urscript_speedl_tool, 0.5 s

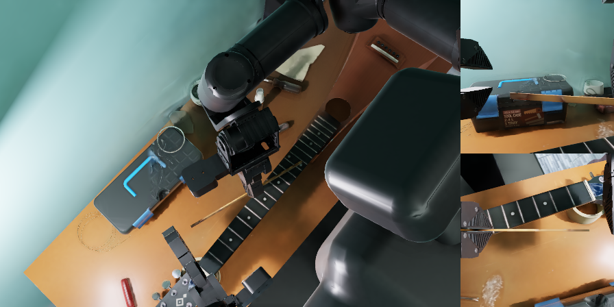R 46 970 154, 10 97 -24, -50 25 83, 2. L -116 951 53, -55 33 77, 17 95 -28, 25. Camera 1117, 0 97 23, 100 0 0

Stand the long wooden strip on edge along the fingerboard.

speedl(in_tool([0.037, -0.049, 0.062, -0.45, -0.14, -0.56]), a=5) # right
rq_move(255) # right
speedl(in_tool([-0.175, -0.003, 0.011, 0.22, -0.49, -0.19]), a=5) # left
rq_move(193) # left
